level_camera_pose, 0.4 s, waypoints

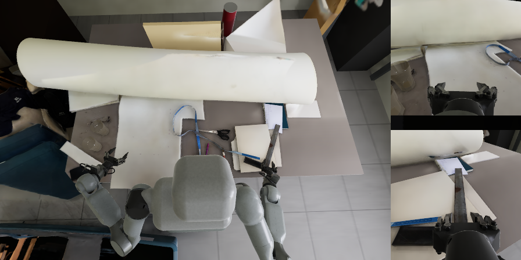R 489 1304 215, 27 64 72, 93 0 -36, 52. L -472 1189 263, 30 57 76, 94 -3 -35, 89. Camera 1337, 0 95 32, 100 0 0
R622826304527564572593500464052 L382797316530557576594497465089

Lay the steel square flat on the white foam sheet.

R622828304527564572593500464052
